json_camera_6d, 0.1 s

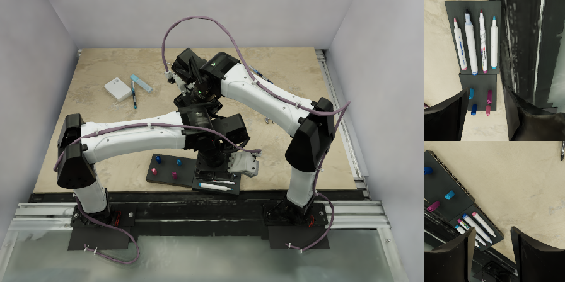R -31 -62 773, -25 25 94, 71 -62 35, 49. L -6 86 734, 23 49 84, -15 87 -47, 49. Camera 830, 0 -49 -87
{"right": {"position": [-0.031, -0.062, 0.773], "rotation": [-0.665, -0.747, 0.024, 0.705, -0.616, 0.351], "gripper": 0.049}, "left": {"position": [-0.006, 0.086, 0.734], "rotation": [0.962, 0.021, -0.274, -0.153, 0.869, -0.471], "gripper": 0.049}}

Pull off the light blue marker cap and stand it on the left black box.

{"right": {"position": [-0.031, -0.062, 0.772], "rotation": [-0.665, -0.747, 0.025, 0.705, -0.616, 0.351], "gripper": 0.050}, "left": {"position": [-0.006, 0.088, 0.737], "rotation": [0.963, 0.023, -0.268, -0.154, 0.865, -0.478], "gripper": 0.050}}
